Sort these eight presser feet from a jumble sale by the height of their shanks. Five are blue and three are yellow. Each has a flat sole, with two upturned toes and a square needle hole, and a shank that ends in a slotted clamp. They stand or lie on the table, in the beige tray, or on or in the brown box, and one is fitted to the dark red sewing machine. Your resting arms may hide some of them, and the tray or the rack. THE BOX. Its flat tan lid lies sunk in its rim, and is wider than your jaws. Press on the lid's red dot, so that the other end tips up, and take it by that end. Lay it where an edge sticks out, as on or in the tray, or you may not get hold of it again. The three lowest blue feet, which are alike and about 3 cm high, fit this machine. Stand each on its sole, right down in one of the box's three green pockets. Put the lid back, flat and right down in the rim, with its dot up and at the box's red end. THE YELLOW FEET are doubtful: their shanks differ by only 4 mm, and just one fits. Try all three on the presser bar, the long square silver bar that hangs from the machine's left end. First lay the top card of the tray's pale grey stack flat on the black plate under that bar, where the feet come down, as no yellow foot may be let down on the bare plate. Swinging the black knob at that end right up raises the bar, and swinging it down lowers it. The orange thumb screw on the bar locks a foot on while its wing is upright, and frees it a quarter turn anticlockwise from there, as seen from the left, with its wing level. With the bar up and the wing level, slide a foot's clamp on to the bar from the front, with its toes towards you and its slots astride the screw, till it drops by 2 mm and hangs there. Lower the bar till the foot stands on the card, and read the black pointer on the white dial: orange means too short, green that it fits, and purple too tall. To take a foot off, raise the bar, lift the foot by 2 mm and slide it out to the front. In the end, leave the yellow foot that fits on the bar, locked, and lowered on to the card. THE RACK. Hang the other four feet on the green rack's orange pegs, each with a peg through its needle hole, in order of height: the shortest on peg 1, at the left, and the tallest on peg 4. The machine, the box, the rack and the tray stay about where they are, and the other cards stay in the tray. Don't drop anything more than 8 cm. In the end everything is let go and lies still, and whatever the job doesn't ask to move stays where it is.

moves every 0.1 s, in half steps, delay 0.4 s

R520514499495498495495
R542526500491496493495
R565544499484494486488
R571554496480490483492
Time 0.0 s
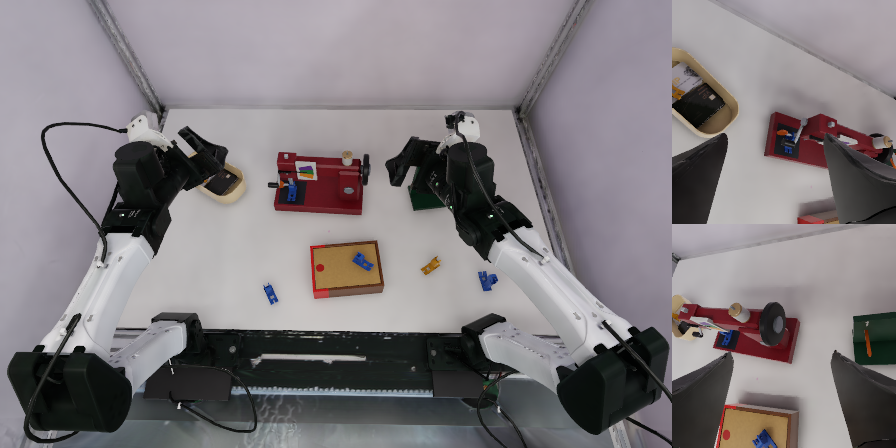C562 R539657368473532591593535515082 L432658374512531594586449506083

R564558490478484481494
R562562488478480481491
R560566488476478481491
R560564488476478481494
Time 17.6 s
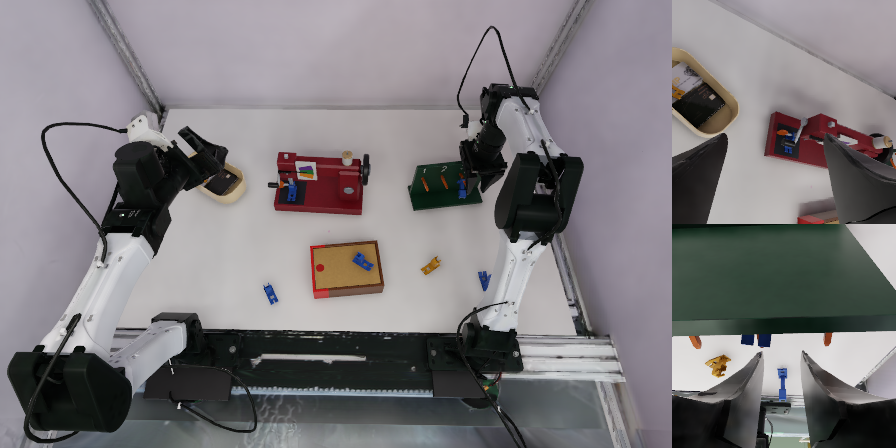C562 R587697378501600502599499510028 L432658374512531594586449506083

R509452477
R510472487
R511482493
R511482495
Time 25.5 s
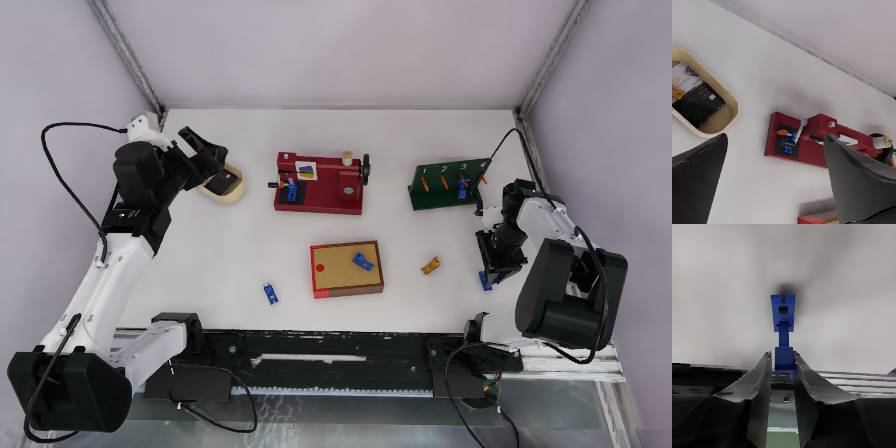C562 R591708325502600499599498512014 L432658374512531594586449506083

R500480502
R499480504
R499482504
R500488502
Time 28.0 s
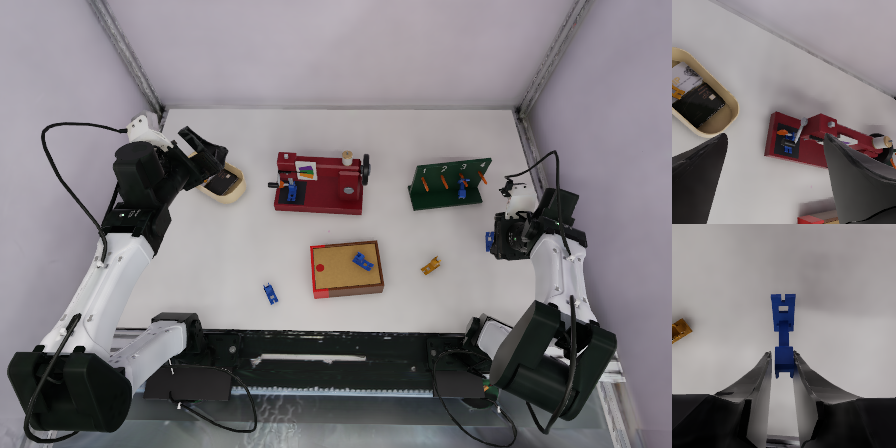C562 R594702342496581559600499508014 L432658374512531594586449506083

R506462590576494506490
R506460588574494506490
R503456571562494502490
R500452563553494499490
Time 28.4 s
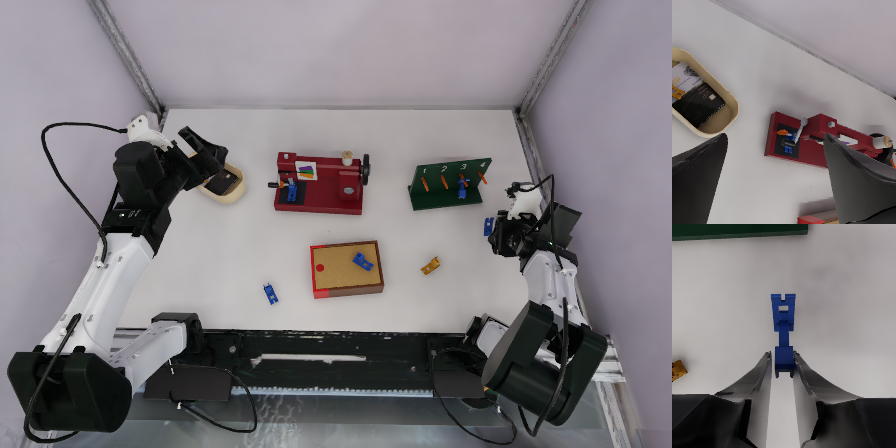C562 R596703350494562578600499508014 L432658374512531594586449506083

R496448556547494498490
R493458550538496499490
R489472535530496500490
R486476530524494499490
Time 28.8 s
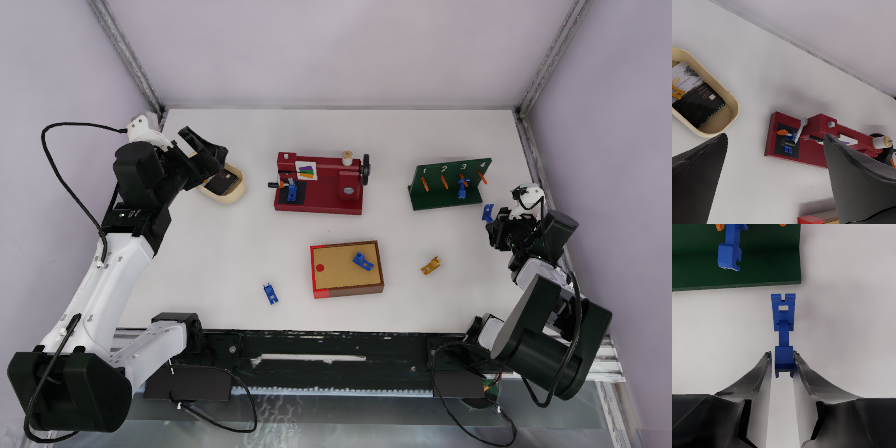C562 R597703359492543590600501508014 L432658374512531594586449506083

R484478528520494499490
R484484528516494500490
R484486528514496500490
R487482524512498500490
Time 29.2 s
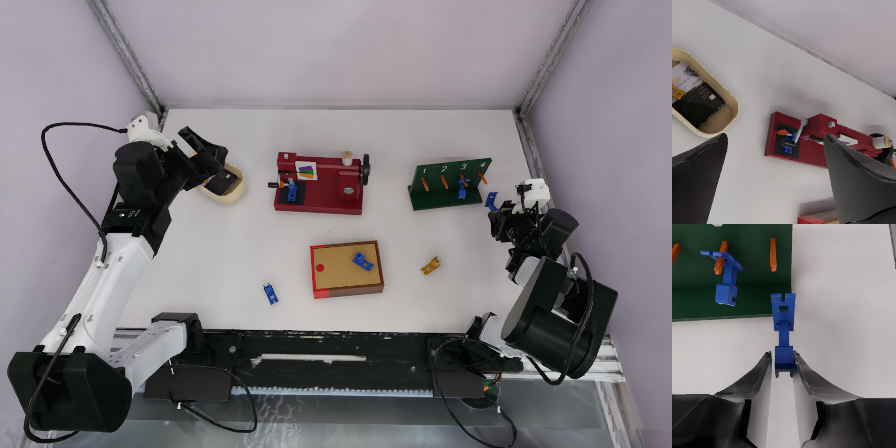C562 R598701364493533594600500507014 L432658374512531594586449506083

R491476521514498498490
R496472518515500496490
R498472516515500496490
R498474516514498498490
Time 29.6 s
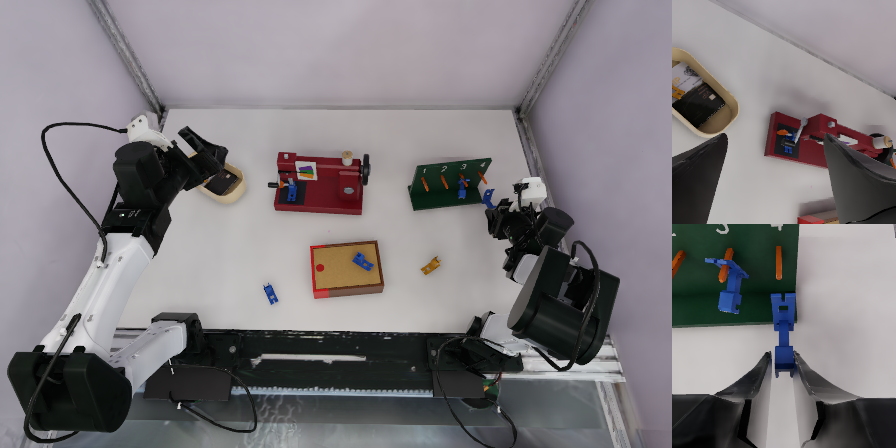C562 R596702366491533594600501509014 L432658374512531594586449506083

R496474516514498498490
R496476514512498498490
R496480512510498497490
R499486506508498497490
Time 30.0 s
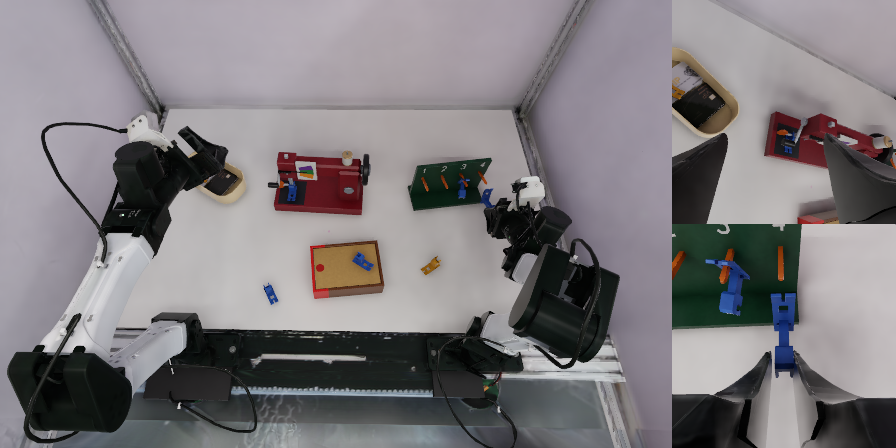C562 R596702367492532594600501509014 L432658374512531594586449506083

R501492504
hold
R498504498
R499504496
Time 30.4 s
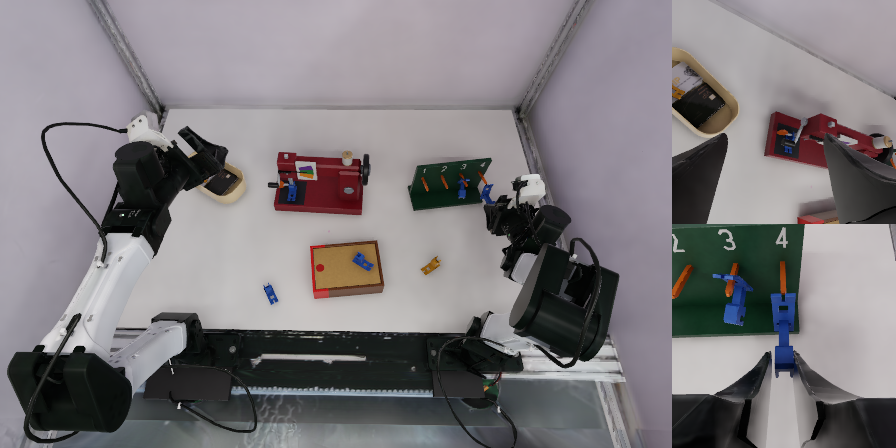C562 R596699368491528596600500509014 L432658374512531594586449506083

R497506496
R497506496
R499506496
R499506496
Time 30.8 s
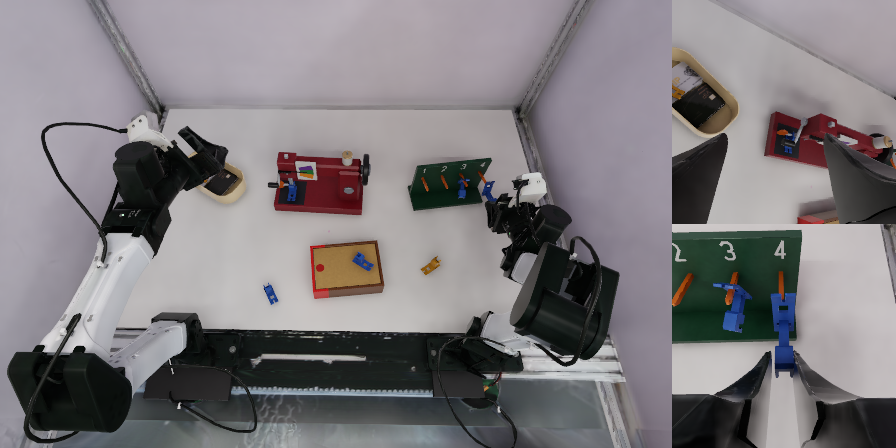C562 R596698369491526596600499509014 L432658374512531594586449506083

R499506496
R499506496
R499506496
R501504496
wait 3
R500502502
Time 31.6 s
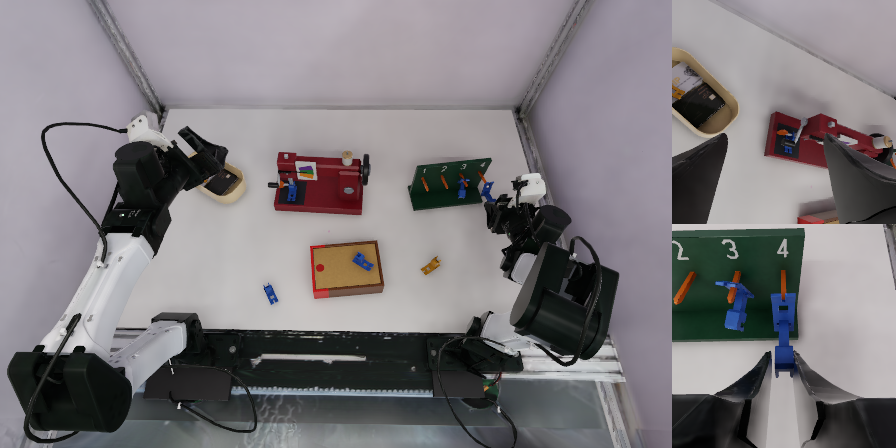C562 R596699369491526596600499510014 L432658374512531594586449506083

R499504506
R499504510
R500504512502500500490
R500500512
R502494512
R502486512506500497490
R500486512506500497490
R501488510
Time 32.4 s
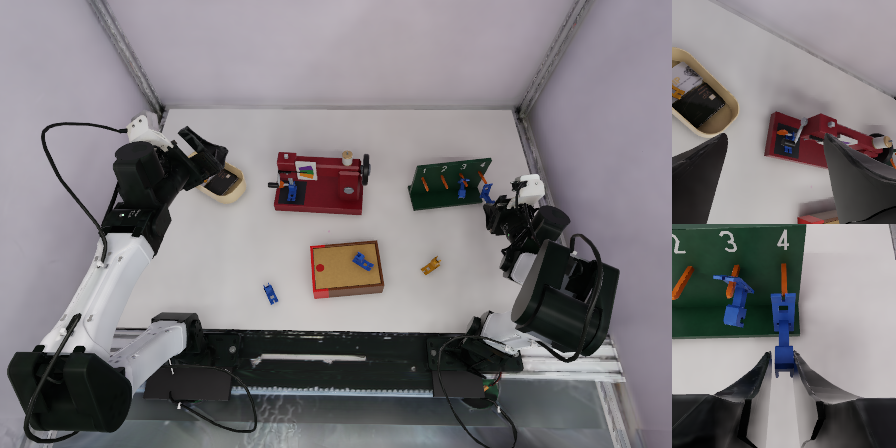C562 R596701368490528595600501510014 L432658374512531594586449506083

R503490508
R505492507
R505494505
R503496504
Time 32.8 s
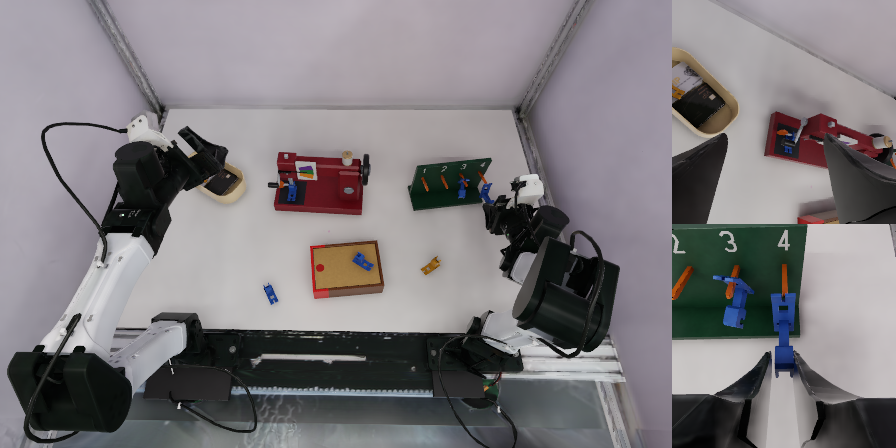C562 R595700369490526596599500511014 L432658374512531594586449506083

R503496504
R503496504
R503496504
R502498502
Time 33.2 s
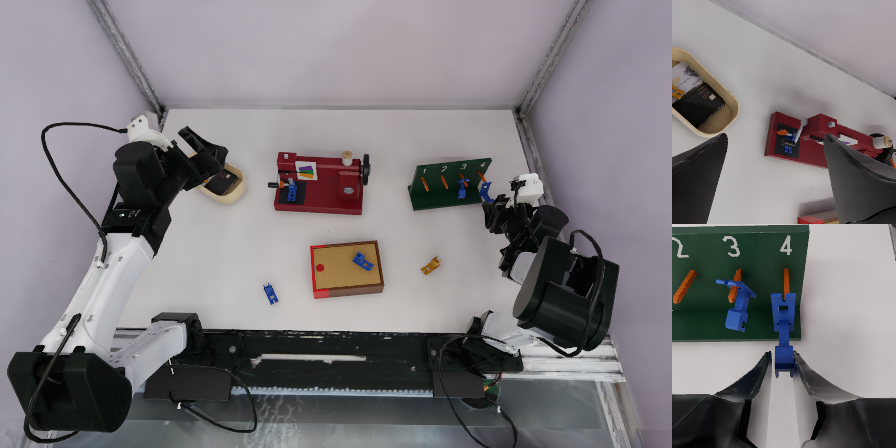C562 R595700370490526596599500511014 L432658374512531594586449506083

hold
hold
hold
hold
R498500502
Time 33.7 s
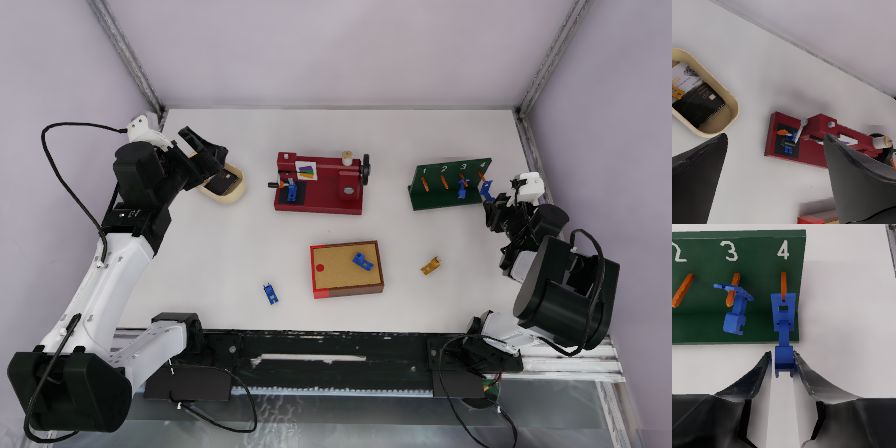C562 R596699370490525596599499510014 L432658374512531594586449506083

hold
R497500504
R499500504
R499500506
R501500508
R499500508
R499502508
R499502508
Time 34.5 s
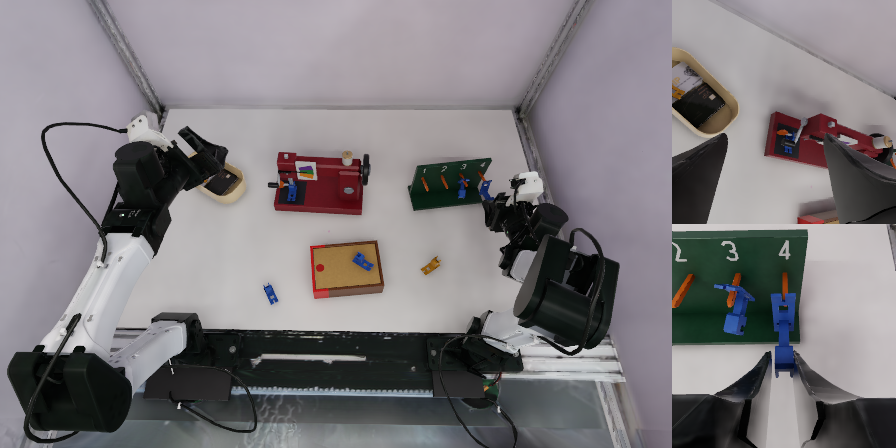C562 R596700371490526596599499511014 L432658374512531594586449506083

R499502506
hold
hold
hold
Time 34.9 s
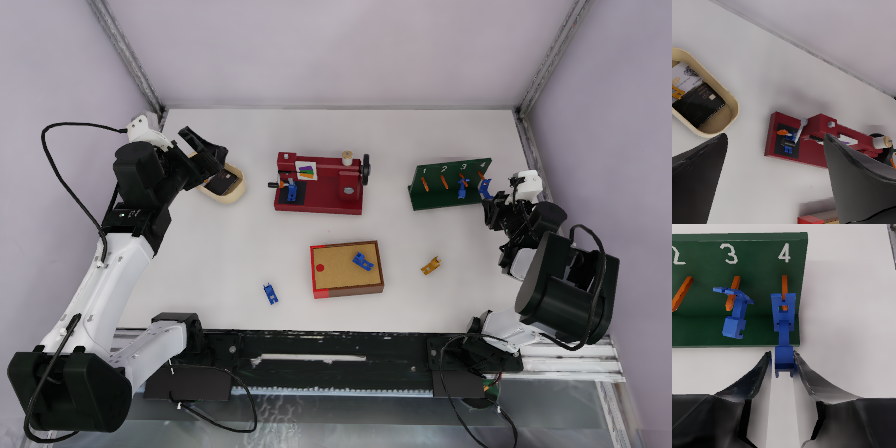C562 R595700372490526596599499511014 L432658374512531594586449506083

hold
R499502506
R498502512
R500504518
R499504520
R499504520
R498504518
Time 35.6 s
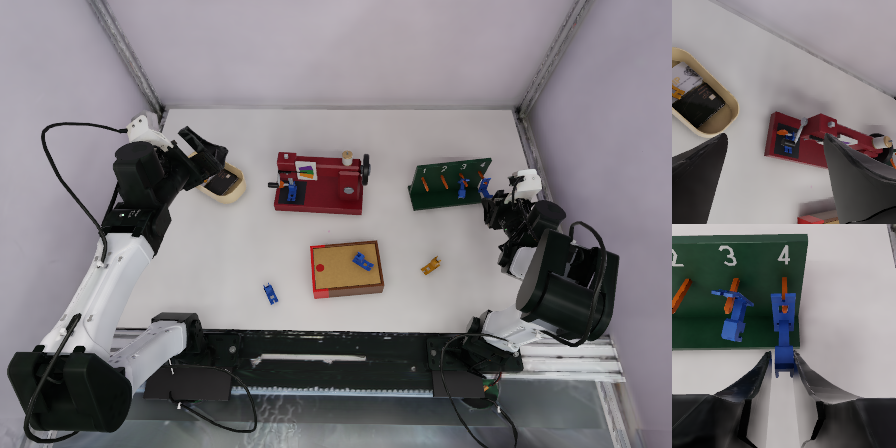C562 R595700373490526596599499511014 L432658374512531594586449506083

R498502512
R501502506
R502500502500502500514
R502500500500500500510
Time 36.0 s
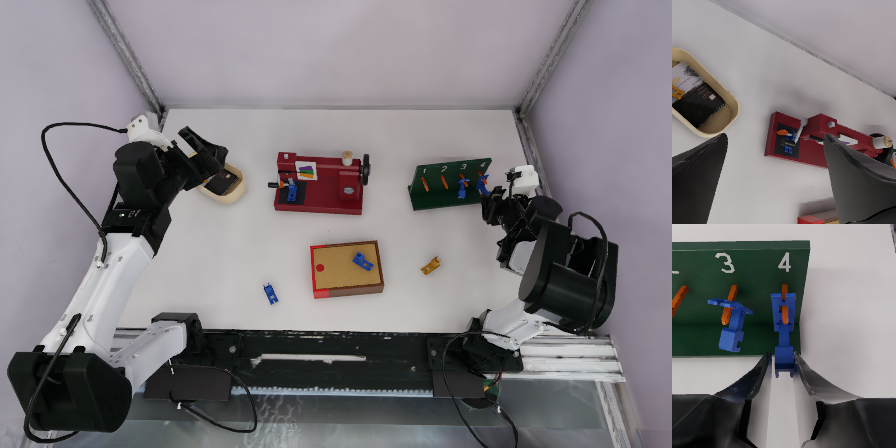C562 R595701376490526596599499511014 L432658374512531594586449506083

R500500500500500500509
hold
hold
hold
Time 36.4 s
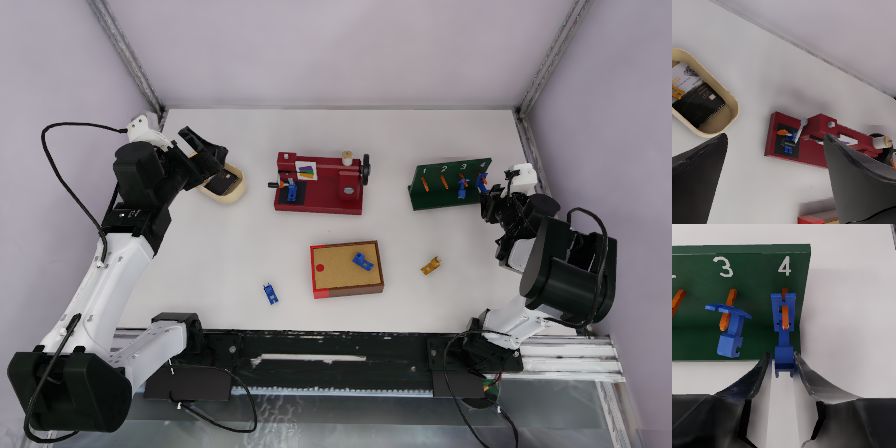C562 R595701377490525596599499510025 L432658374512531594586449506083

R505496480
R507492461
R510484443
R507488430
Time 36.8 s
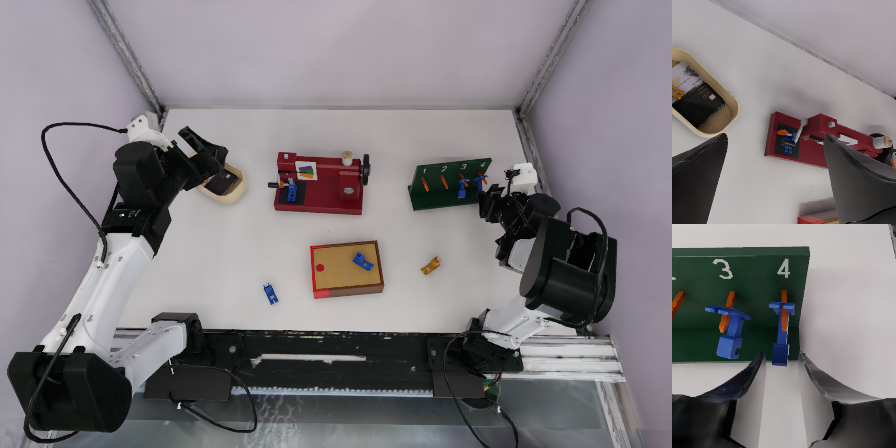C562 R595701377490525596599499510024 L432658374512531594586449506083

R497500431494498503500
R492516442490496503500
R489526448487496504500
R490526452485496504500
R492526455487496504500
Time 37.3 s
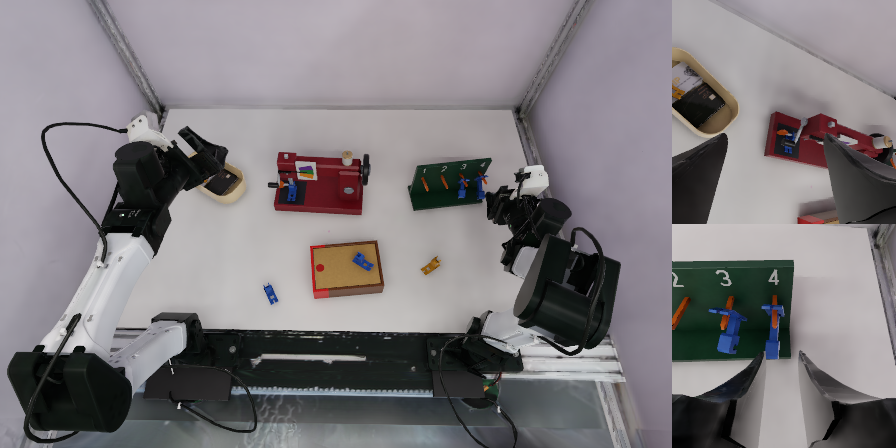C562 R598693372493520598600497508024 L432658374512531594586449506083

R491524458488496502500
R490528458487496504500
R489528460487496504500
R489526460489496505500
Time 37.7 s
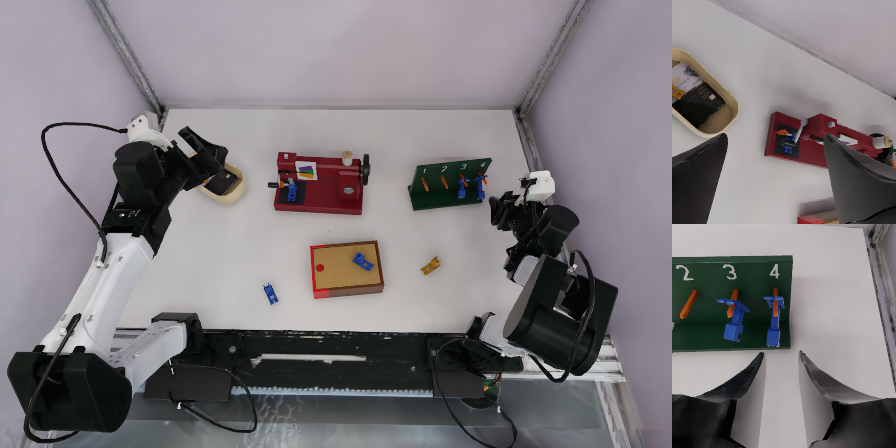C562 R598692368493520598600497508024 L432658374512531594586449506083

R489528464489496505500
R488532470489496505500
R487534476487496504500
R489534478490496503500
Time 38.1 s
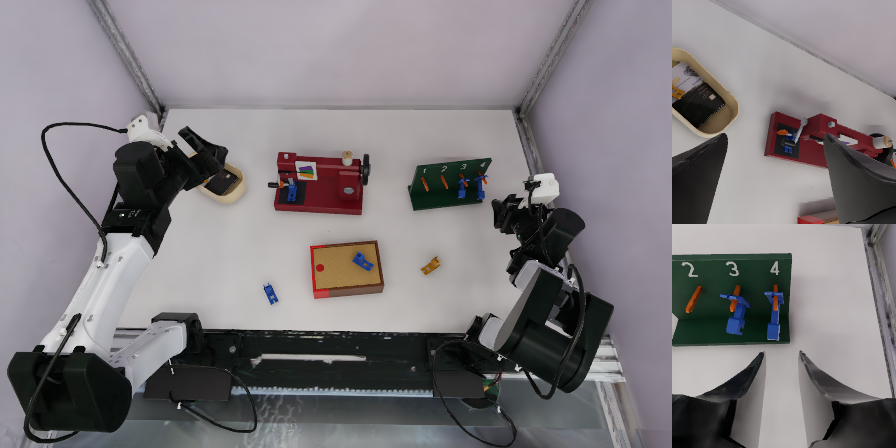C562 R598690365493521598600497508024 L432658374512531594586449506083

R491532479490498503500
R491530481492498503500
R492526483492498503500
R495516489
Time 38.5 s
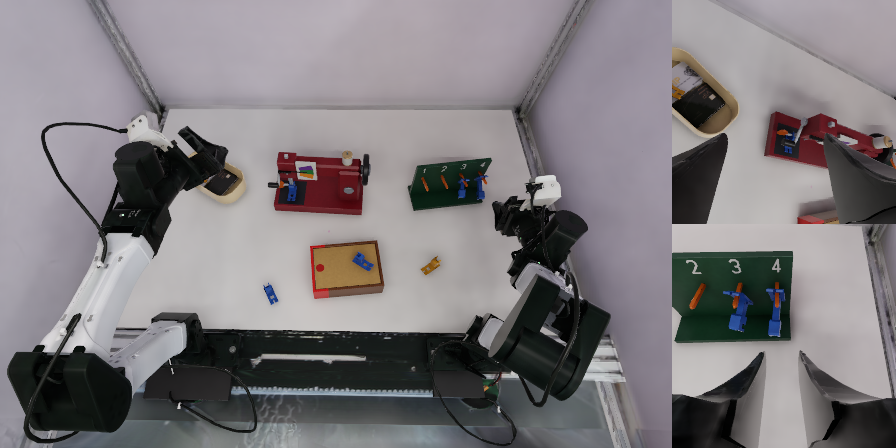C562 R598691364492522597600498509024 L432658374512531594586449506083

R499506494
hold
hold
hold
